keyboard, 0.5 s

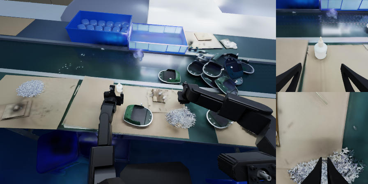R 336 726 430, 1 100 5, 99 -1 -10, 9. L -114 676 464, 11 41 91, 99 0 -12, 74. Camera 775, 4 82 57, 100 -5 0

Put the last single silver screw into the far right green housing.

R> d69 r16 w13 i1 e4 l1 x7
